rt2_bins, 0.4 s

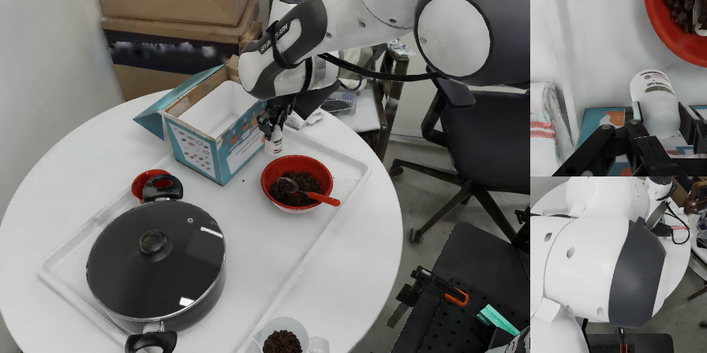R 630 -225 96, 12 0 -99, 2 100 0, 37. Camera 221 381 749, 39 -54 -74, -81 -58 0

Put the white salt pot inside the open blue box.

0 127 128 151 128 128 128 255
